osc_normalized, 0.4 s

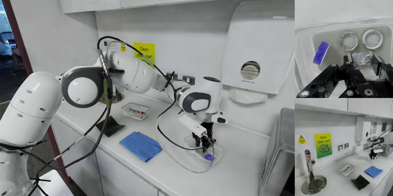R 643 -295 23, -3 0 -100, 34 94 -1, 37. Camera 46 -538 574, 65 63 -43, 69 -72 -2

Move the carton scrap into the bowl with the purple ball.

[0.003, -0.001, 0.003, -0.006, 0.004, -0.004, -0.12]
